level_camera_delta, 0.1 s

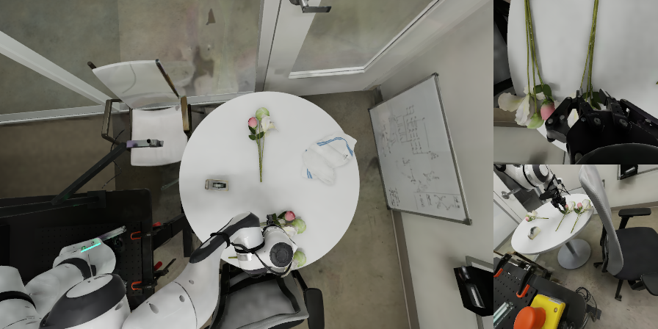R 105 901 -220, 2 100 -1, -11 1 99, 45. Camera 961, 0 100 7, 100 0 0

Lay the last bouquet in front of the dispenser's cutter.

R480475541496479502501
